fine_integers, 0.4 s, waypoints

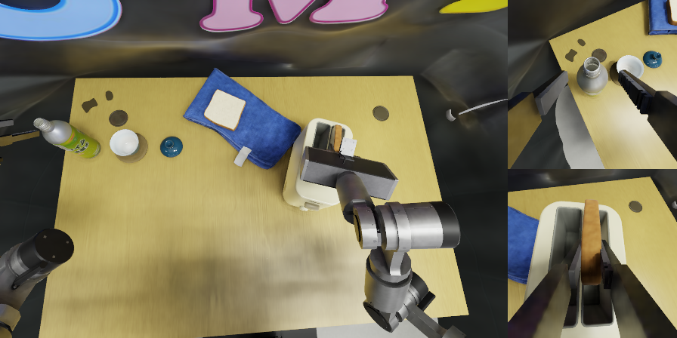R 473 -168 201, 59 -27 -76, -30 -95 11, 15. L 533 541 227, 54 -25 -81, -43 -90 0, 56. Camera 303 73 731, 23 -7 -97, -5 -100 6
47251,-16759,20123,27492,-3670,9742,1543,53338,54066,22728,27911,-6411,9172,5610

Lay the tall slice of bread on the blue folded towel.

48000,-15919,28989,27321,-2903,9972,1382,53336,54061,22714,27910,-6421,9161,5648
